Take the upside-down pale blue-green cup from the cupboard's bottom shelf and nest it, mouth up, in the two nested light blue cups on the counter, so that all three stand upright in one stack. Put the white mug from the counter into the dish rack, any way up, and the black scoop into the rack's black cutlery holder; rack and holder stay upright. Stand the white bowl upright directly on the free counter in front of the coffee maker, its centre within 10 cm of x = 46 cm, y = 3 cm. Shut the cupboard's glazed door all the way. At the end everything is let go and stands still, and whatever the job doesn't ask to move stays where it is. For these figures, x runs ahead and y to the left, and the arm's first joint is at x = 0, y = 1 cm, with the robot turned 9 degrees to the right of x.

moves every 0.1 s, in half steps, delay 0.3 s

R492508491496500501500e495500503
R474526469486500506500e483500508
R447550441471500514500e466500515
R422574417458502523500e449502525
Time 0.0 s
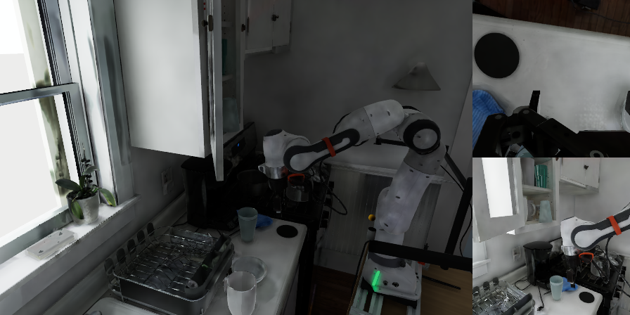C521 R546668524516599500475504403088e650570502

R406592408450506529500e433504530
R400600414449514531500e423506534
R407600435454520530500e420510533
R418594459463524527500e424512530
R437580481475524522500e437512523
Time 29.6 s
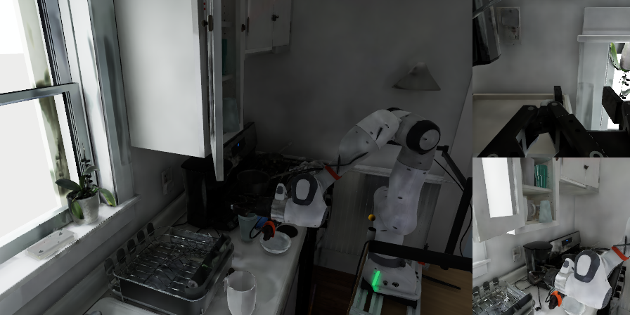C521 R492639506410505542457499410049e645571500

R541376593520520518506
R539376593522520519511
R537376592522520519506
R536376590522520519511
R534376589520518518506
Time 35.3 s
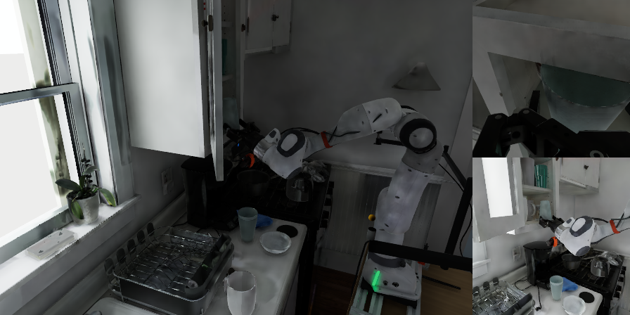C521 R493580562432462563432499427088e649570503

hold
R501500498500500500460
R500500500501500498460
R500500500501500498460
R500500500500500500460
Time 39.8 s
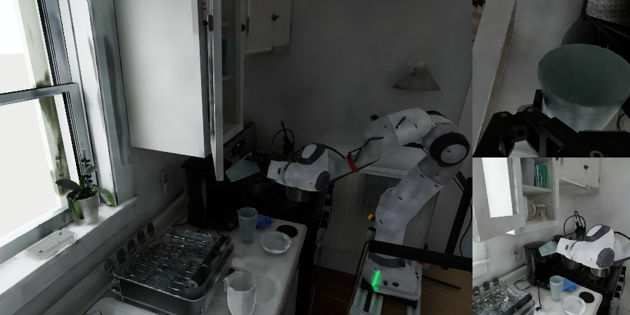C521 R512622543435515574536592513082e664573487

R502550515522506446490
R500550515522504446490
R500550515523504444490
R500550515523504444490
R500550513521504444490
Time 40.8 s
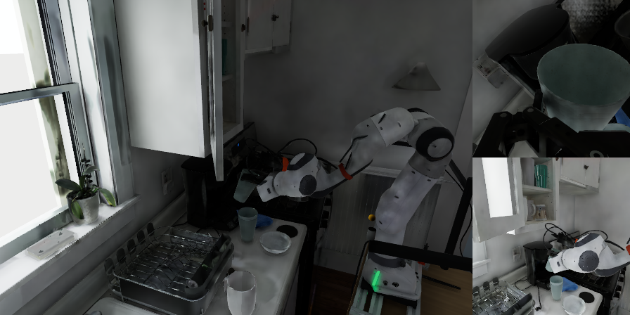C521 R512640545449532580582544535082e653571492

R504528507510506467490
R505526506512506468490
R507526504510506472490
R506526502508506471490
R508526502508506471490
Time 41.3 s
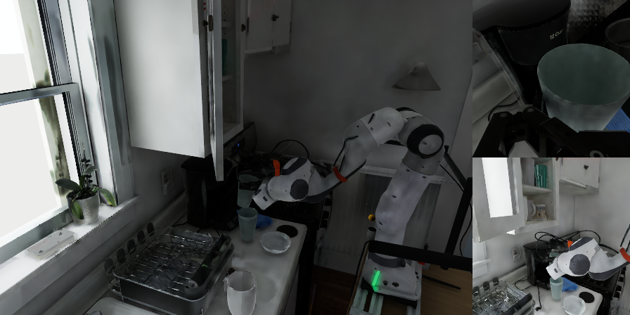C521 R512646546455535582589521540082e647571496

R508524502508506473490
R508518502506506481490
R508512500504506487490
R510506501501508490490
R511502499502508494490
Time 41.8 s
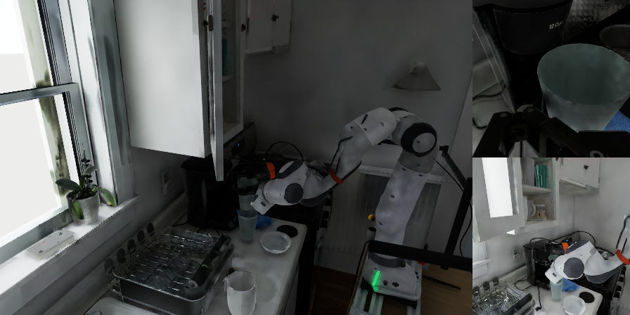C521 R511650546460537584591505542082e643571498

R511502499502508494490
R513502500502508494490
R509504498499506496490
R506502500
hold
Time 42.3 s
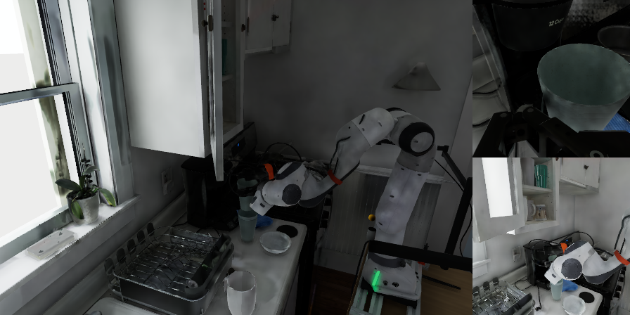C521 R511651546462537585591502541082e641571499

hold
hold
hold
hold
R501526504
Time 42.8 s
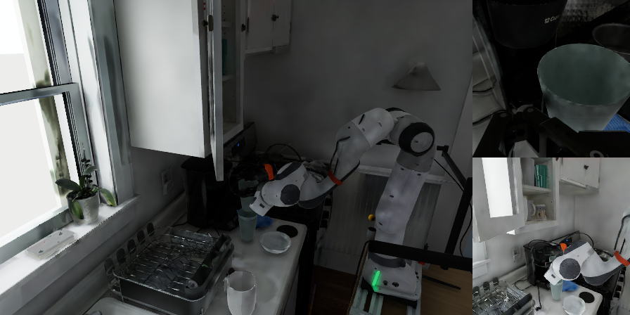C521 R512651546464538585592500539082e640571499

R501552504
R501580504501500502490
R499592504
R499576504502498507490
R497566503500498506490
R498552501502498509490
R498546501502498509490
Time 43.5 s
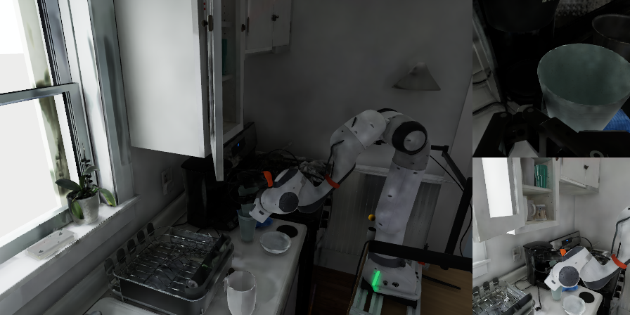C521 R513661547466539585593499538082e636572501

R498536499502498507490
R500532500502498507490
R500528500502496507490
R499524498502496507490
R501522498502496507490
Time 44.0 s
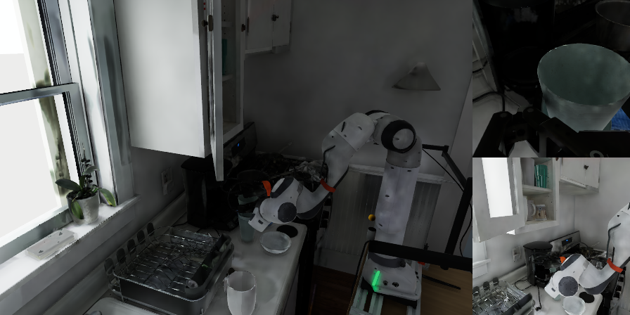C521 R513671547466540585593499538082e629573505

R501522498504498507490
R501522498504498507490
R501518498504498507490
R499512498502496507490
R499506498502496507490
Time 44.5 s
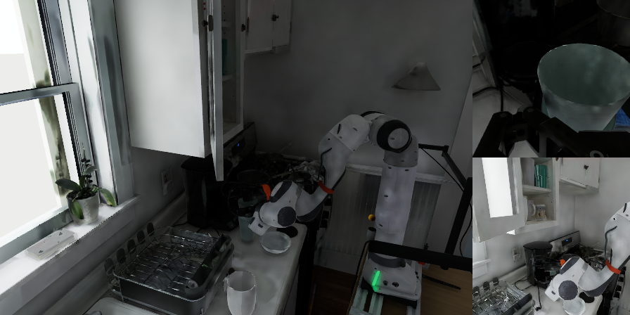C521 R512675547466539585593499538082e626574507

R499502498502496507514
R499502498502496507506
R499502498502496507506
R501504498502498507500
R503504497
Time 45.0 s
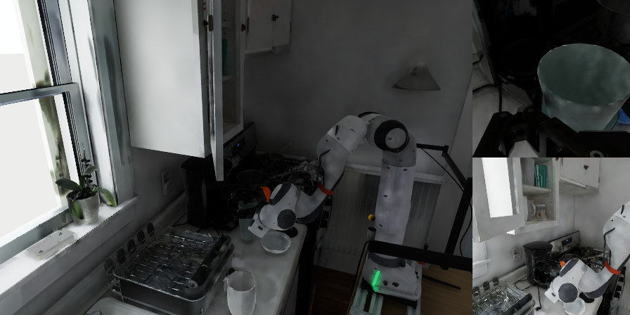C521 R512677547466539585593499538084e625574508

R505504497
R502502499
hold
hold
hold
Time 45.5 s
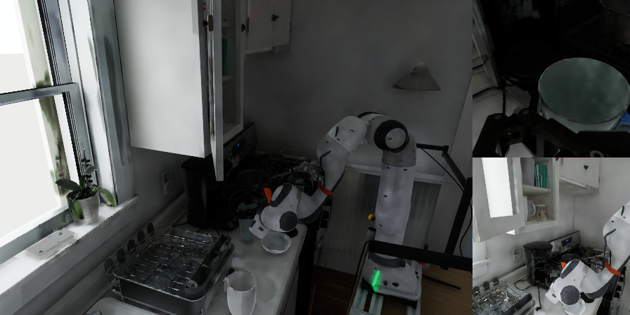C521 R512677547463537585592502539088e625574508

hold
hold
R511488476
R521474450
R523474450
R514448431506492502493
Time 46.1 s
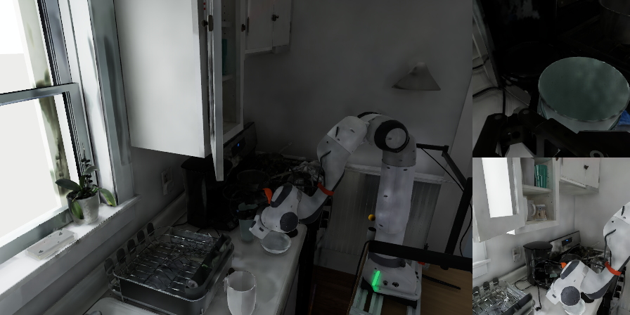C521 R512677547463537585592502539088e625574508

R501426419511484505493
R478408410518474509485
R460396409523468513490
R446390413529462515482
R438390419529460515490
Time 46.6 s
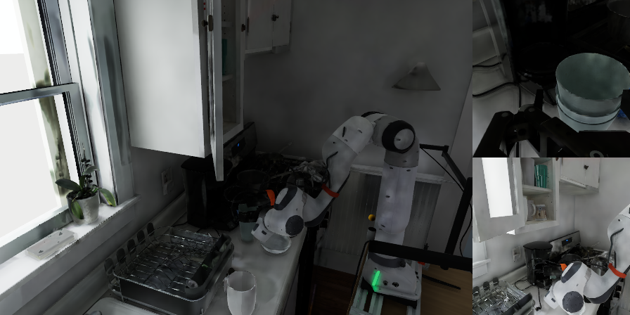C521 R511672535458534584590504544079e628573504

R432392420530462517481
R429390415531464522490
R428390410533470524481
R428392406531474528490
R428398404531478530483
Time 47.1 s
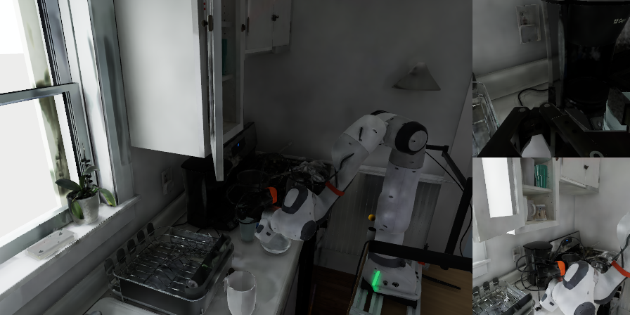C521 R500653519435514575576503565054e633572500

R424406405530482532491
R425414409530488534485
R424418411530494534492
R425424413529498536487
R426426418529502536493
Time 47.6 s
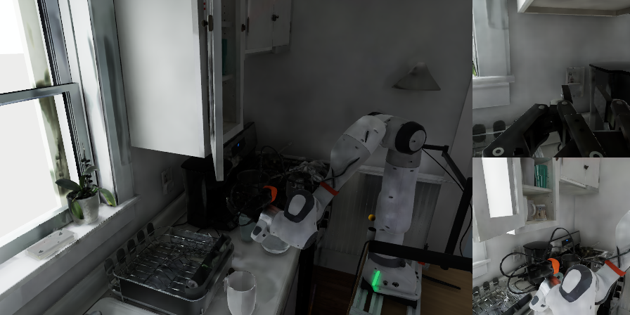C521 R489631501423483562563500578030e629574499

R428428420530506534489
R426428426530510534493
R427426429530510534489
R429422431529512536493
R442408448529512536493
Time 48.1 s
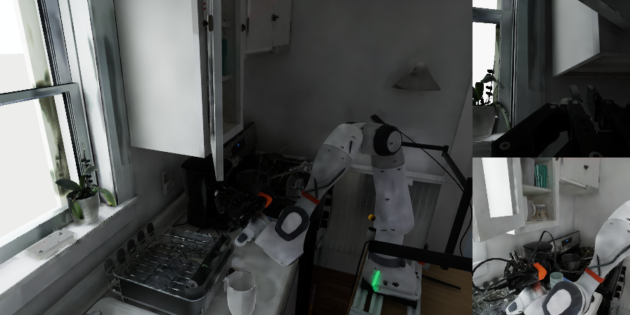C521 R479613483429451551558501582012e612580502

R458392465530512538500
R476390489528512533500e476524468
R490390505524514530500e496508470
R497422512516512517500
R499450510510510509500
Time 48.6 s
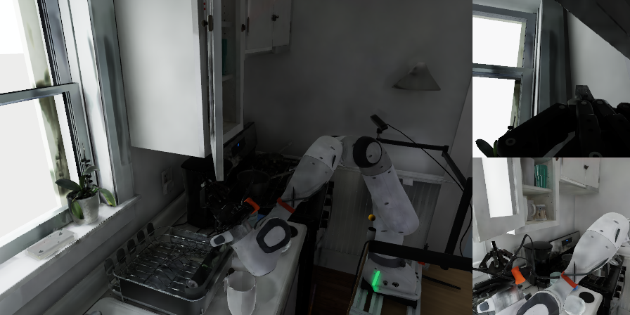C521 R471596469446425538557500582000e597590499

R501474511504508501500
R499486512502508499500
R498490514502508499500
R497490518502508499500
R497490516502508499500
